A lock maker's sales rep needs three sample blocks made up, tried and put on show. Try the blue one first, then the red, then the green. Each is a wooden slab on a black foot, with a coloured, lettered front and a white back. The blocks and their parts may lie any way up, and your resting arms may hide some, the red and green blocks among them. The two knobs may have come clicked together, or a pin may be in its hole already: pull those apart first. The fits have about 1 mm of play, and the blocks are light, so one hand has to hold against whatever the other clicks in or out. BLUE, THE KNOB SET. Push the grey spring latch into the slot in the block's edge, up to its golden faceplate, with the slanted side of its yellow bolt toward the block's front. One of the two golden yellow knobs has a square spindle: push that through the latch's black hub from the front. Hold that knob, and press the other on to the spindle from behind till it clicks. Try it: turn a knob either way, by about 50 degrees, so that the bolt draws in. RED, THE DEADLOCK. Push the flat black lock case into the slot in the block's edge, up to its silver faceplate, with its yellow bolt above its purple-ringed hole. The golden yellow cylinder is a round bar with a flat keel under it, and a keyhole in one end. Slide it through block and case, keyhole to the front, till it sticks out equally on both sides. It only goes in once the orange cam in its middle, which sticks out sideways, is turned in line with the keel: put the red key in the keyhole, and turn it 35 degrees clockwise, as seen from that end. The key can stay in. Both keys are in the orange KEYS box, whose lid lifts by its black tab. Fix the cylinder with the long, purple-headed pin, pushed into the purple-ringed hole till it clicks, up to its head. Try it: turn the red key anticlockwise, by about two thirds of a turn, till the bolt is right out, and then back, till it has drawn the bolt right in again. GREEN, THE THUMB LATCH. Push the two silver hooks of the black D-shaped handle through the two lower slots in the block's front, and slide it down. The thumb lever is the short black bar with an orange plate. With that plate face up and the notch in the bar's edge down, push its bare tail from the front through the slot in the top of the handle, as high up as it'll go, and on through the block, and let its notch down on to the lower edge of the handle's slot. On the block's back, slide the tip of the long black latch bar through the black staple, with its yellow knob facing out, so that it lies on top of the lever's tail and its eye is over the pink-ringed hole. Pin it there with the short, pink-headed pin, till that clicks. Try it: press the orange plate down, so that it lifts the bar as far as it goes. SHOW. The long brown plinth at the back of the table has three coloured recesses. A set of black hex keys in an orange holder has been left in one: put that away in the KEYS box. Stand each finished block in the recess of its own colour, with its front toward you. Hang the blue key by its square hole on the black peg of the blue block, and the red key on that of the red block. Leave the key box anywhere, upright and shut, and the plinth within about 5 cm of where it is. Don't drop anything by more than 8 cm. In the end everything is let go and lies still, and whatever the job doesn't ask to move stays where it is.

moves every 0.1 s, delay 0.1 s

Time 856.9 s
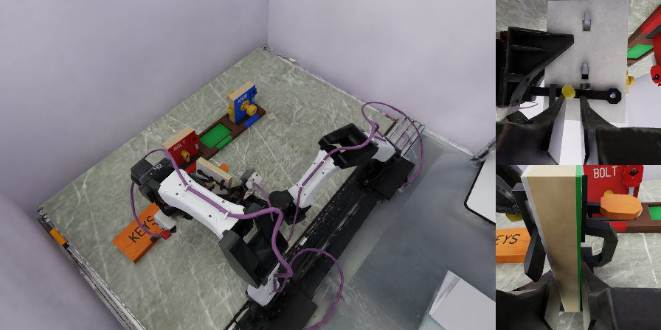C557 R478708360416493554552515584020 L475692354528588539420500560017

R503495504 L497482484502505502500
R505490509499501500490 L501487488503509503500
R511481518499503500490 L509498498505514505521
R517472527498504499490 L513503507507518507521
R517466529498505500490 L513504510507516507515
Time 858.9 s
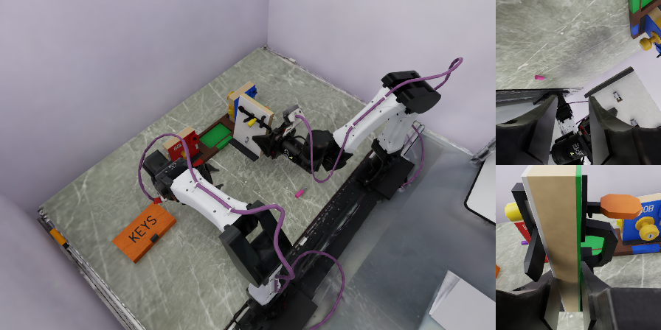C557 R508681396426497567565519574020 L480697363524581553472453584038

R546503532498508497490 L517502513514516512500
R549505529498507497490 L518502513515517513500
R544506522499505497490 L517501511513515512500
R543504509499501498490 L517501511514516512500
R542503497499497498490 L517501511514516512500
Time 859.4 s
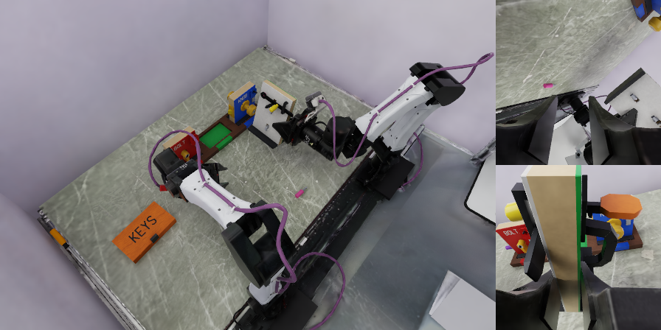C557 R523678405429498570568522570020 L484699368524578558493442581038

R539505491500495497490 L517501510514515511500
R540504485499491498490 L518501510514515511500
R541506484500490497490 L518500510515516512500
R541511484501489496490 L517499510515516512500
R542516485501488496490 L519499510515516513500
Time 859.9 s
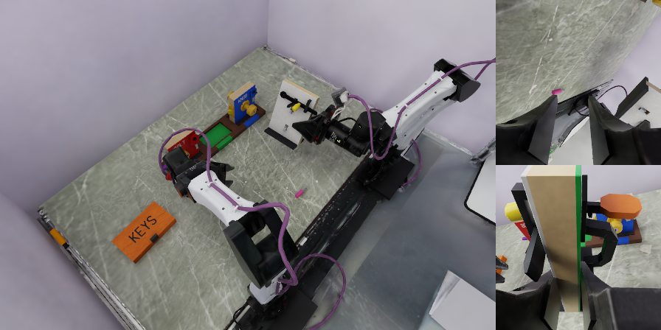C557 R537673399420496560557528578020 L488702371525574563512433573038

R542523487502487495490 L520500510516517513500
R536527490503489494490 L519499508515515512500
R535532491504487494490 L520499509517517513500
R534535491504486494490 L521499510518518514500
R528538492505488494490 L524499511520520516500
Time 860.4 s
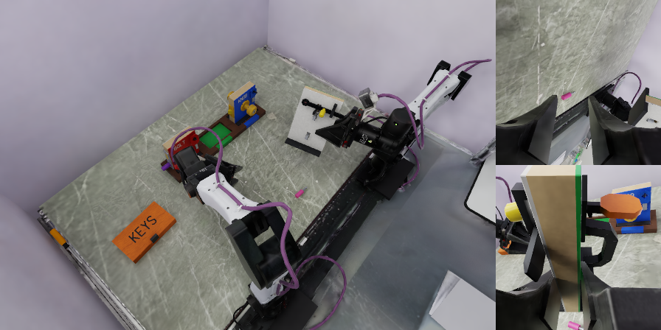C557 R552673393409494542538534586020 L493704374527569568532427561038

R521535495506491494490 L526499511521521516500
R510530500507498493490 L526498510522521517500
R504527501509500492490 L525497510523521517500
R501522501508502493490 L526496509524521518500
R500519501507502494490 L526495509524521517500
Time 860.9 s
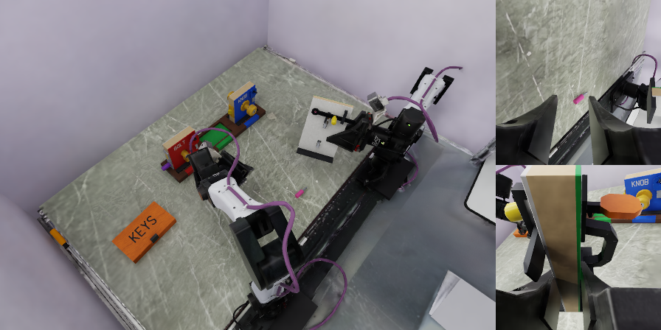C557 R559677391405494531527535590020 L501707377533561572556426537038

R500517501506502495490 L527494508524521517500
R500517501506502495490 L527493508525521517500
R500516500505501495490 L528494506525521517500
R500512500504501496490 L528495504525520517500
R500506500 L529499501524521518500
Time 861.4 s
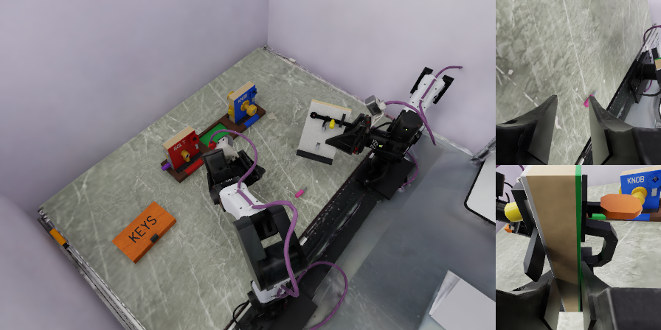C557 R559681391405496532529530591020 L510709379540552576573432507038

R500502500 L530503499524521518500
L530508496524521518500
L531512494523521518500
L530513493523521518500
L530512492523521518500
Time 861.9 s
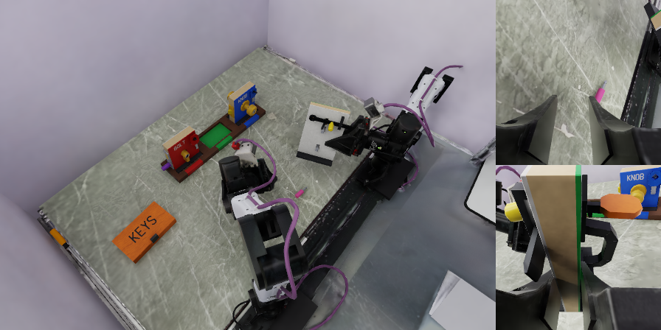C557 R559682391405497532530528591020 L520714378549545575583448477038

L530513490523521518500
L530515488523521517500
L529515486522520516500
L526513487521518514500
L522507489518515512500
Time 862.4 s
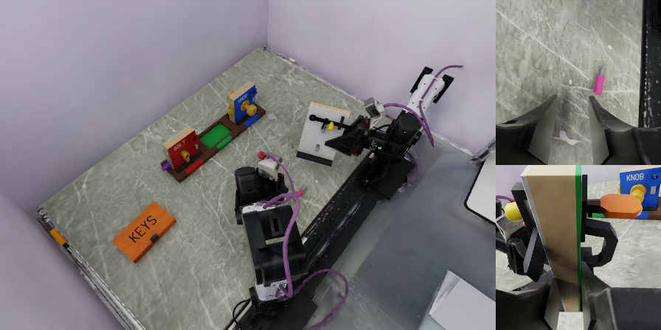C557 R559682391405497532530528591020 L530721373558540571582472449038

L519503491517513510500
L516502491515511508500
L515503490513510506500
L514503490511509505500
L514502490509509505500
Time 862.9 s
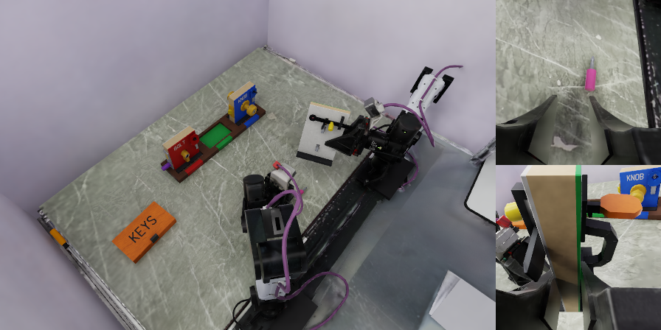C557 R559682391405497532530528591020 L535724370562537569577489437038

L512501492508507503500
L512502491507507503500
L512503489507507503500
L512503489506507503500
L510502490505506502500
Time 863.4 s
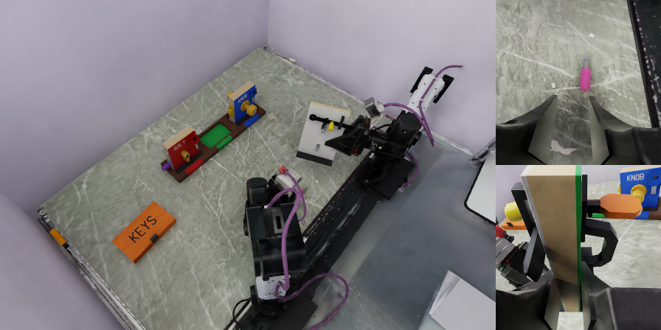C557 R559682391405497532530528591020 L537724369565535568573497432038

L508501492503504500500
L507501493502503500500
L507501492501503499500
L507502492501503499500
L506501493
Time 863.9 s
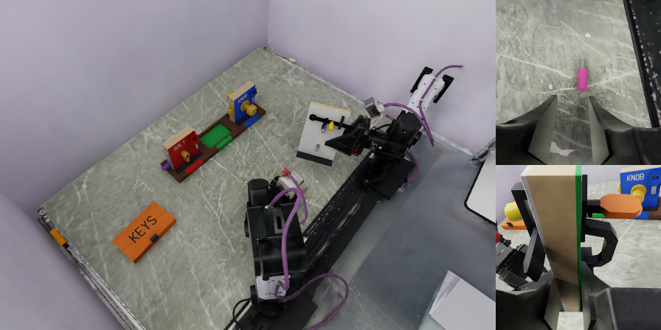C557 R559682391405497532530528591020 L538724368566534567571500430038

L504500496
L502499499
hold
hold
hold
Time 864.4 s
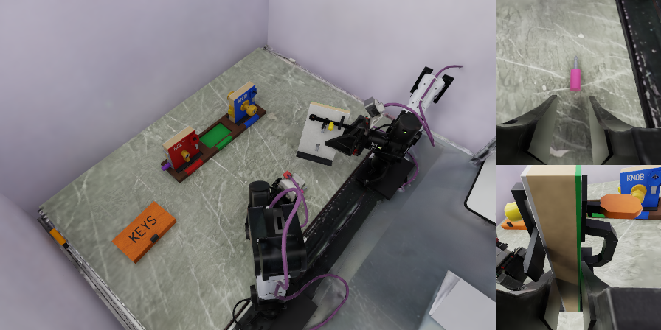C557 R559682391405497532530528591020 L540724367567533566570501428038

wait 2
L502503501499500500492
L505504503499500500492
L509507508499500500494
L510507512
L507505516501497501500
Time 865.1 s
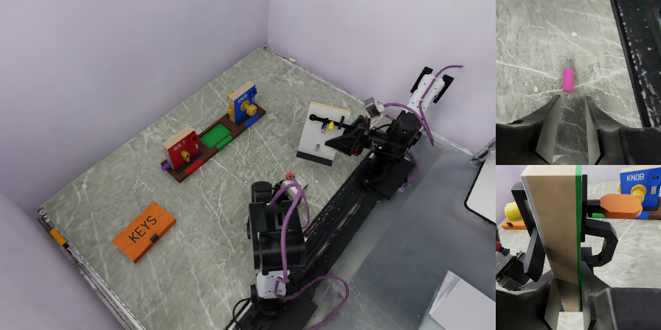C557 R559682391405497532530528591020 L543727366570534563567499426030

L504500519503496501500
L501496522504495501500
L501494523504495501500
L500495522503495501500
L500497519502495500500
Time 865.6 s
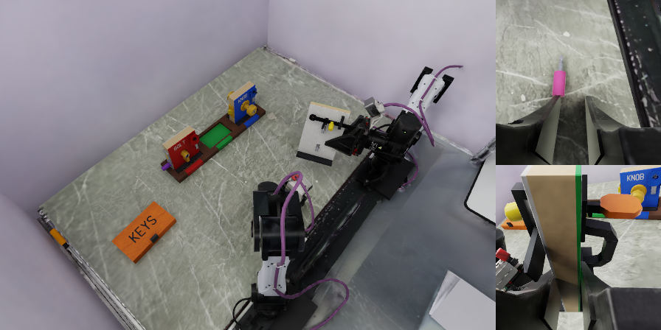C557 R559682391405497532530528591020 L546730367570535562566499425030

L499498518502495500500
L499498517501495500500
L498498515501495501500
L497499513500495501500
L496499512500495501500
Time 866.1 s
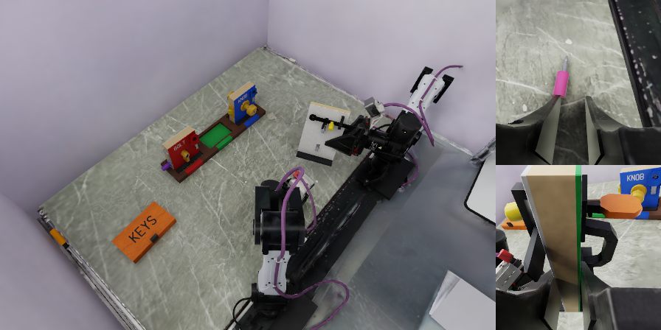C557 R559682391405497532530528591020 L548730370570534563567500425030

L495499511500496501500
L495499511499496501500
L495499511499496501500
L496499509499496500500
L497499505
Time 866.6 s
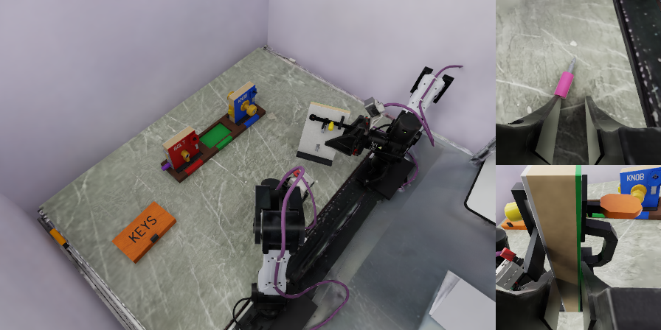C557 R559682391405497532530528591020 L547730372569534564568501427030

L498500502
hold
hold
L500499501501500500470
L500499500501500500470
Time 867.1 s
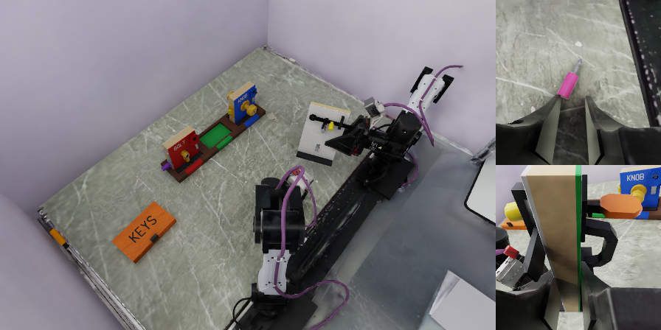C557 R559682391405497532530528591020 L547730373567535565570500428024

L500499500501500500482
hold
hold
hold
hold
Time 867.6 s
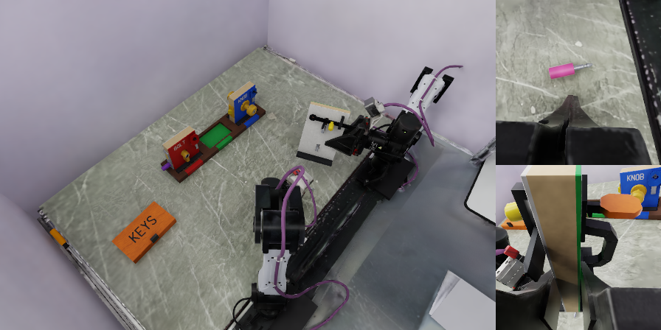C557 R559682391405497532530528591020 L547730373567535565570500428000

hold
hold
hold
hold
L500501499499500500538
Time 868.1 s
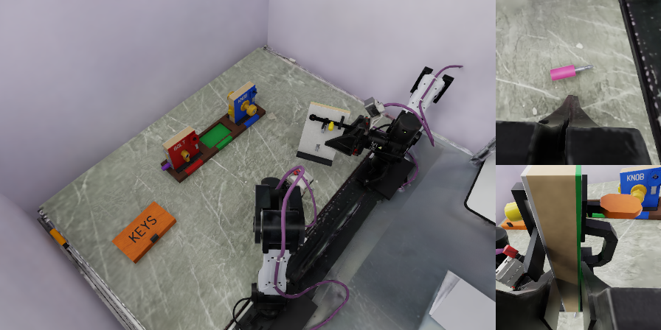C557 R559682391405497532530528591020 L547730373567534566570501428000

L500501498499500500538
L500502498499500500531
L500502498
L500502498
L500501499
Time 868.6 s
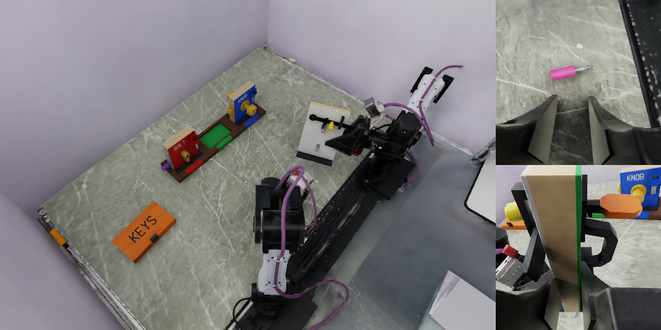C557 R559682391405497532530528591020 L547730373567534566570501428038

L500501498
L493496493
L485490487
L481484481
L480477479
L490483483501504501500
L498494486499505500500
L504503488498505500500
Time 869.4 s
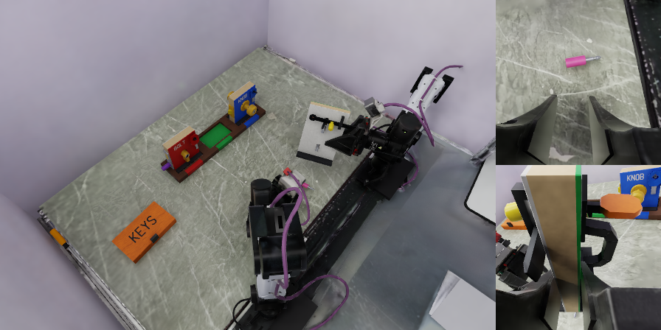C557 R559682391405497532530528591020 L539723369564533569573502431038

L504504490498505500500
L503502493499504500500
L503501494500504500500
L502499496
L501498498
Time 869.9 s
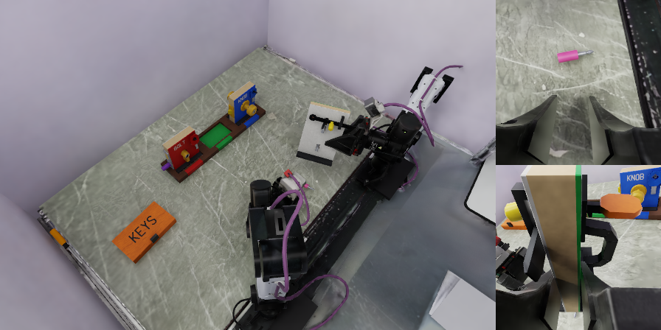C557 R559682391405497532530528591020 L540725367567535566570500429038

L501498499
hold
hold
hold
hold
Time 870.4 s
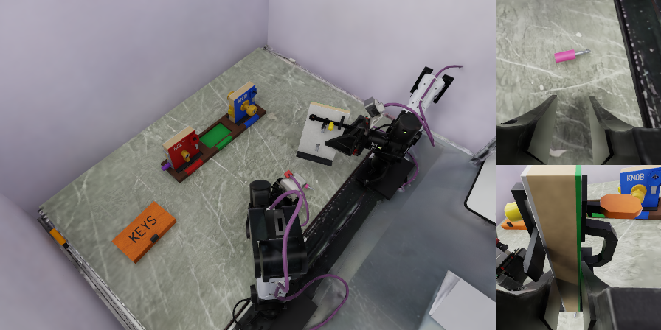C557 R559682391405497532530528591020 L540724367568535565569500428038

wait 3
R500495499501500499490
R500489499503500498490
R500475497505499496490
R501462496507499495490
R501454498505500496490
